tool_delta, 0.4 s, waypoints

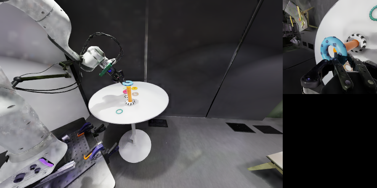R -163 266 695, 65 76 -7, -75 65 8, 28. Camera 498, 0 49 87, 100 1 0

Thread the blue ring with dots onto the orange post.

R495516520500500500472
